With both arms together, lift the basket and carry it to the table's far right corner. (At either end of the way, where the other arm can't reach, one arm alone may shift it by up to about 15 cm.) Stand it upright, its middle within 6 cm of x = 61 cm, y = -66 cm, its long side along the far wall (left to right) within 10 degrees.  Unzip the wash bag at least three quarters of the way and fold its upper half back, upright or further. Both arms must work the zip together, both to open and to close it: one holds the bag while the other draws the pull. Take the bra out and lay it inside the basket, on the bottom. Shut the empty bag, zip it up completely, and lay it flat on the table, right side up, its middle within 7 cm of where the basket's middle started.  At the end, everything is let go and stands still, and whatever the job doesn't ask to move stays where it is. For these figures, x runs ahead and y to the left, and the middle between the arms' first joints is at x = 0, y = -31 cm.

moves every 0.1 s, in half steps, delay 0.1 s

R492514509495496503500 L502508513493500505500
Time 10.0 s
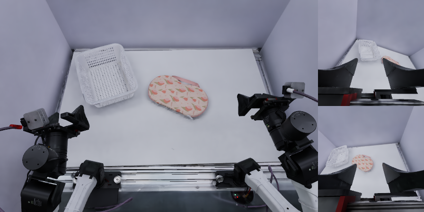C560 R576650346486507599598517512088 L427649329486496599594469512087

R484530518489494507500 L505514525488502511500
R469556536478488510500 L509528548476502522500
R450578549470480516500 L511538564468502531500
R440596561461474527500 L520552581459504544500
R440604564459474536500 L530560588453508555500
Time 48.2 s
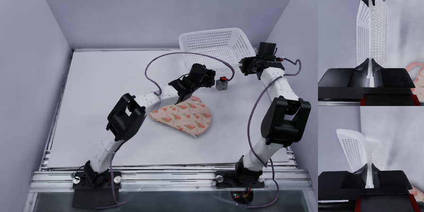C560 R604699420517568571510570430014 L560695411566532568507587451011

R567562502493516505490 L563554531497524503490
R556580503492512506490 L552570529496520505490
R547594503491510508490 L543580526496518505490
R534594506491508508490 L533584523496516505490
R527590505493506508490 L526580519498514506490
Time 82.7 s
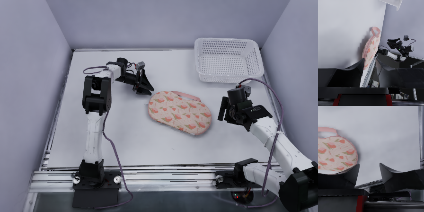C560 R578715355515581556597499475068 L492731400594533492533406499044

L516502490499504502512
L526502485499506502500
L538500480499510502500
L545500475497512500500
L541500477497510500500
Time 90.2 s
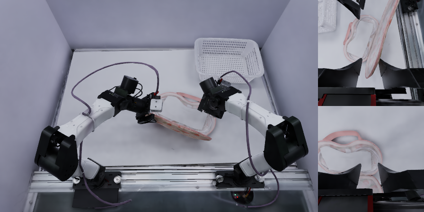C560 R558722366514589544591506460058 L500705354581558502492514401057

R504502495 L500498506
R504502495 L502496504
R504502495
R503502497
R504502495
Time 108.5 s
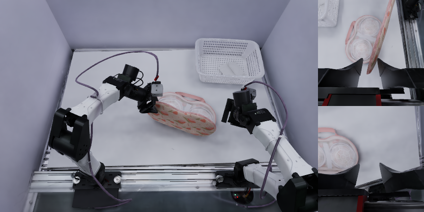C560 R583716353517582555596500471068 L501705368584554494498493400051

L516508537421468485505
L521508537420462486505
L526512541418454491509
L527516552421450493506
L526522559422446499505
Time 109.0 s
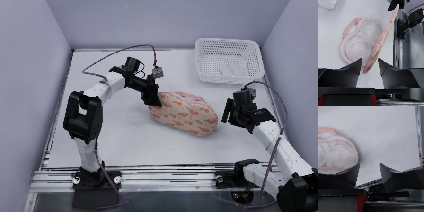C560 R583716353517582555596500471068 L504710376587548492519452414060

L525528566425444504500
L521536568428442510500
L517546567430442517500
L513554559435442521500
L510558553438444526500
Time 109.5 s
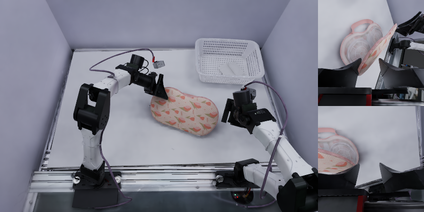C560 R582716353517582555596500471068 L508717385586552499545426450061

L505560544443450530500
L503560539447458531500
R483504504492518512500 L494556532454470529500
R465508507485536524500 L482552527461480530500
R450514510479550534500 L461534524480486530488
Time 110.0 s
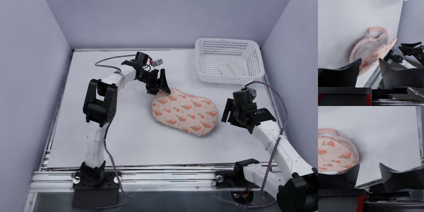C560 R581715354517583554594504465068 L509725394576565502564425482061

R439520506473558540500 L444518526495488533488
R436524498472562545500 L438512505492470538487
R436518495474566546500 L437510494485452542495
R434514497474566546500 L438506484476434543493
R433518495472566545500 L441494476474422543495
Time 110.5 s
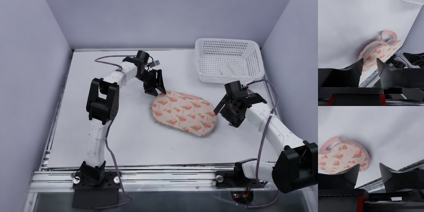C560 R571719357510593535573517433068 L501729394560580507580440499045

R431520494469566545500 L443490480474416543492
R431520494469566545500 L447496476472414545495
R430518495468566546500 L449504470471414546493
R429518497470566548500 L446510464468414546495
R434514497471560543500 L446508464471420543494
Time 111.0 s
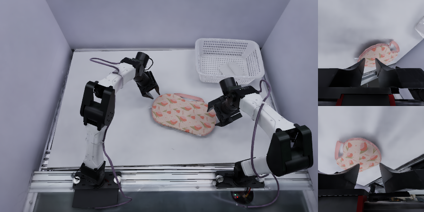C560 R560722359495598519536519409068 L494727390534593515582463544034

R440512496475554539500 L445506466473426540500
R452510498478544531500 L452500472481440534500
R460510497482534524500 L460492479487452528500
R472510492486522517500 L472488489493466520500
R481512489489512509500 L480484496498478514500
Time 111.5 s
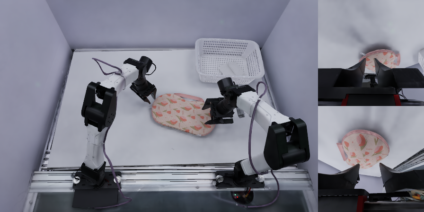C560 R553723361481597513507515401068 L488730385512599509568485572031

R486512485490504505500 L484486500501486508500
R490512484492500503500 L486488498502492507500
R493514481492498501500 L487488500502494507500
R493514481492498501500 L487488500502494507500
R494514482492498501500 L490488499502496504500
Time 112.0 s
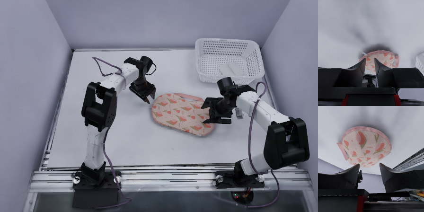C560 R552722361479597513504514401068 L487729385509599509565487575031

R499514483493498499500 L494488500
R502512486493498499500 L497488503
R502506491 L499492502
hold
hold
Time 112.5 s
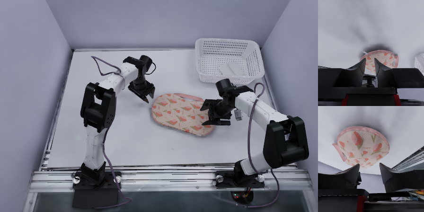C560 R551724360479597510504511401068 L487727385508599510564487575031

hold
hold
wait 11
R500518500503498500500 L494496482500494500500
R500538497503496500500 L487488466498488499500
R500556494502494501500 L486512467498490499500
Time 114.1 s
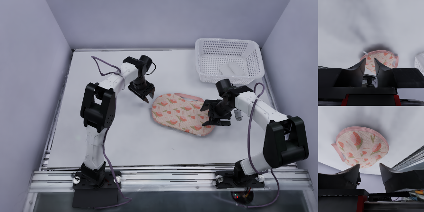C560 R552725359479597509505511401068 L486727383508599510564488576031

R499570492500492500500 L489532482500492500500
R496550499503492500500 L493554502
R496526505506496502500 L491570508
R495508509506498502500 L496570507
R496506505 L502570504
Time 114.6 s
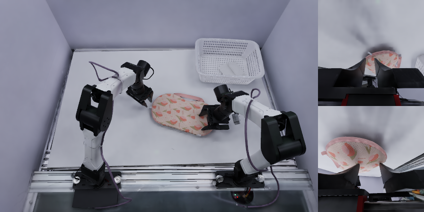C560 R552733358479597508508510401068 L485731381509599512562486577031

R511520484495498493500 L507558501
R527534465487498484500 L511550496496496502500
R540548447478500476500 L508540494493496502500
R552560434472500471500 L504536493493496502500
R550558435472500471500 L502536489492498503500
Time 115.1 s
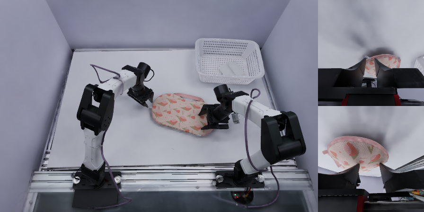C560 R551733358479597508509510401068 L486734382509599514561483578031

R550558435472500471500 L502536489492498503500
R549556437472500471500 L502536489492498503500
R550556435472500471500 L502536489492498503500
R549556437472500471500 L502534489492500503469
R550556435472500471500 L501522490495500503469
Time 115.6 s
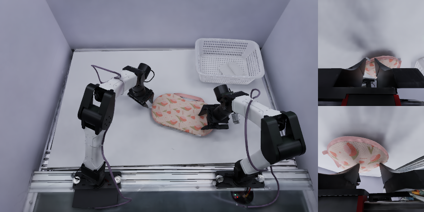C560 R551733358479597508509510401068 L486737382508599511560486579020

R550556435472500471500 L501508496499500502481
R550556435472500471500 L500504497499500502487
R550556435472500471500 L500504497499500502487
R550556435472500471500 L500504497499500502487
R550556435472500471500 L500504497
R550556435472500471500 L500504497
R549556437472500471500 L498504496
R550556435472500471500 L497504497
R550556435472500471500 L497504497
R550556435472500471500 L497504497
R550556435472500471500 L497504497
R550556435472500471500 L497504497
R550556435472500471500 L499502507499508502490
R550556435472500471500 L501502517500514503490
R550556435472500471500 L507500535502524504490
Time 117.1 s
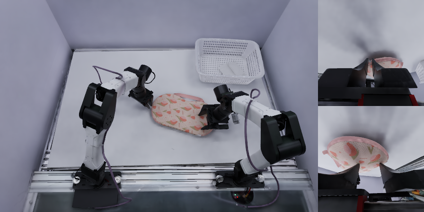C560 R551733358479597508509510401068 L486738382508599511561486578014

R550556435472500471500 L510500550503532505490
R550556435472500471500 L519500564505546507490
R550556435472500471500 L528500572503558508490
R550556435472500471500 L538500575513566506490
R550556435472500471500 L547502572523570504490
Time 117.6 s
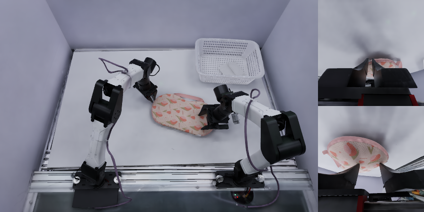C560 R551733358479597508509510401068 L493737395510599512581485557014

R550556435472500471500 L554502557530572502490
R550556435472500471500 L565502556534572500490
R550556435472500471500 L582504552537574500490
R549556437472500471500 L590504548538574498490
R550556435472500471500 L598504534538574501490
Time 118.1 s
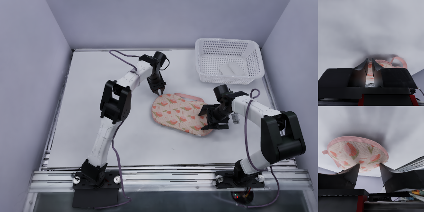C560 R551733358479597508509510401068 L504737403516596523595478522013

R550556435472500471500 L598506524537574503490
R550556435472500471500 L598506508533572505490
R550556435472500471500 L596508498530572508490
R550556435472500471500 L591508483528572511490
R550556435472500471500 L585508475526570512490
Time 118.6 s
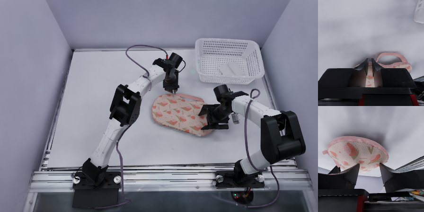C560 R551733358479597508509510401068 L523736404527591532595479478013

R549554437472500471500 L575508467527570515490
R549554437472500471500 L571510460524568518490
R549556437472500471500 L565510464518552513490
R549554437472500471500 L561508465512534505490
R550556435472500471500 L560508473507520495490
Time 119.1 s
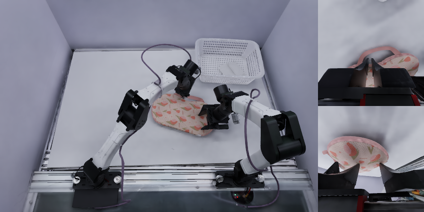C560 R551733358479597508509510401068 L536736397532589533583490446011

R550556435472500471500 L562508480506512490490
R550556435472500471500 L550508488503508490490
R550556435472500471500 L539508491502508491490
R549554437472500471500 L528508495501506493490
R549554437472500471500 L520508498500504494490
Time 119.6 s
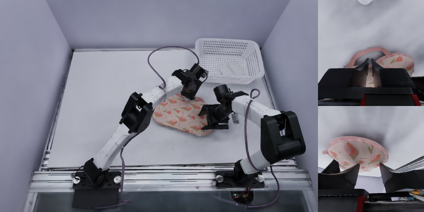C560 R551733358479597508509510401068 L542736395535587535581491442011

R550556435472500471500 L517508499500504494490
R550556435472500471500 L517508499498504493490
R549556437472500471500 L514508499498504493490
R549556437472500471500 L514508499500504494490
R549554437472500471500 L514510499498504496490
R549554437472500471500 L514510499497504495490
R549554437472500471500 L511508499497504495490
R550554435472500471500 L511508499498504496490
R550554435472500471500 L511508499497504495519
R549554437472500471500 L511508499497504495519
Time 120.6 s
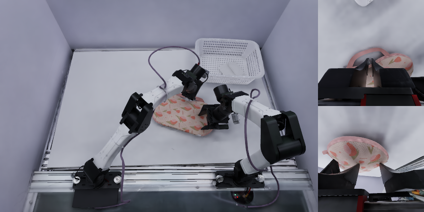C560 R551733358479597508509510401068 L542736395535587535581491442011

R549554437472500471500 L511508499497504495517
R549556437475500471500 L513496498498504493500
R549556437475500471500 L509492492497504495500
R549556437475500471500 L509492492497504495500
R549556439475500471500 L508492494497504495500
R549554439475500471500 L510484495498504493500
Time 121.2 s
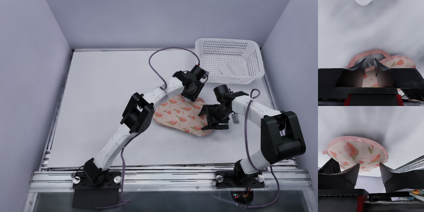C560 R552733358479597508509510401068 L543738396535587535581491442028

R549556439475500471500 L508478497500502494500
R548556438475500471500 L511444499505502491500
R548556438474500472500 L511410502510502488500
R549556439475500471500 L501378508516502482500
R548556438475500471500 L491346513520502477500
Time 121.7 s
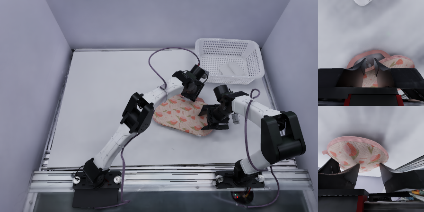C560 R552733358479597508509510401068 L543738396537586534580489442028

R548556438475500471500 L475352505508484478500
R549556439475500471500 L462370504500466479500
R524524468486500485500 L446406504489448485505
R500492500500500500500 L435440499479436490505
R500472500 L426450503475430492506
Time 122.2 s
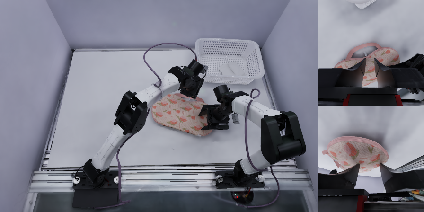C560 R552733358479597508509510401068 L541726390540586531585478452033

R501456498 L424448503475426492500
R508438497 L426438503478426492500
R514424499 L432432502479426490500
R513434519512474492487 L440432499481426492506
R510452540519446487487 L443440496479426490506
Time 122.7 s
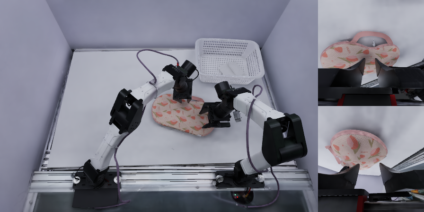C560 R551725358479597507512510401065 L530727384530593523596471493037

R506470561526424482476 L447446491478426492510
R507486569528412477485 L449452488477428493506
R505492571531406474479 L455452491477428493512
R503490574533402473488 L459452489478428495508
R493492579535400472491 L464454487477428493513
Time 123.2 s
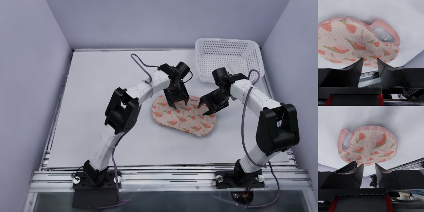C560 R550721371482597514557521421032 L525728376524596512590474534054

R484496581536398473500 L466456484475428495508
R478502581536398473500 L470458482475428495513
R477504583536400473500 L470460482477428496508
R479516577532416478500 L472460487480434496510
R481524571530432484500 L474460491483440496505
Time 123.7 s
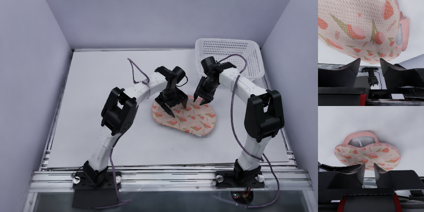C560 R545723382484597520593521471031 L522729367522598498571486569070

R487526558525452487500 L477458502490450497506
R491520550522464490500 L478458507494458498500
R492504543519478493500 L480458517501470498500
R493492539518486497500 L480458520508478499500
R495486533514494499500 L479458524511486499500
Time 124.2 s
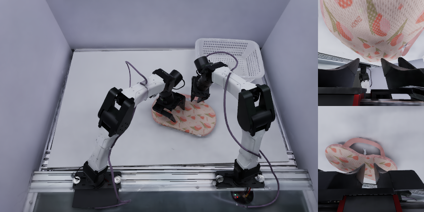C560 R544729386485596521598517494031 L522729364524597492556493583075

R497486529514498499500 L479458524513488500500
R495486527511500499500 L482458527514490499500
R496488526511500499500 L479460527514490499500
R496488523510500501500 L481462526513492500500
R498494514506500500500 L486476520511496502500
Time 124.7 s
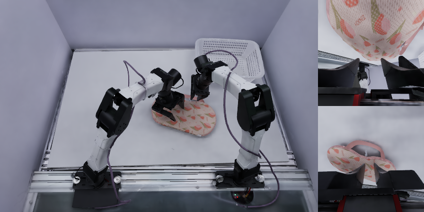C560 R543728389484595526598517496031 L521724365526596495552490585075

R498498506 L491494511506498505500
R499500502 L497508503
L500508500
R500502497 L503506500
R501502496 L503504500
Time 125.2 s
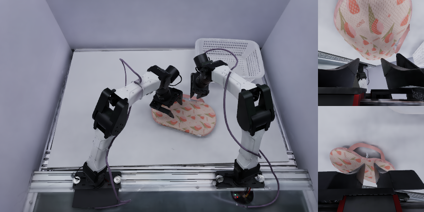C560 R543727390485595527598517496031 L519723367524597499551489585075

R501502496 L503504500
L504504501
L504506501
L503506500
L502508501
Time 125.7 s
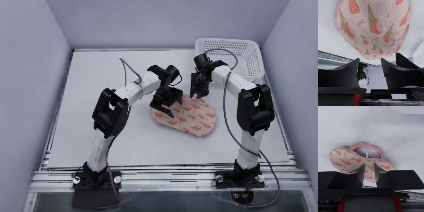C560 R543727390485595527598517496031 L519722367524597499551488585075

L501510498
L500508500
hold
hold
hold
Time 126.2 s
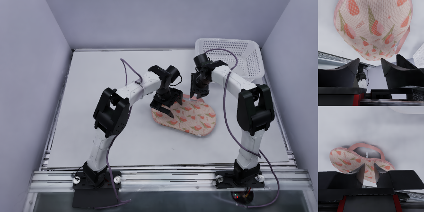C560 R543728390485595526599517496031 L519724367524597498551489585075

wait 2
R493520508 L499516502
R487538518 L497536503
R481556526502500501500 L495556503501498498500
R473564535 L490574502
R477552530509500502500 L492560501
R482542521509500502500 L496536507
R488524511509502502500 L498518509
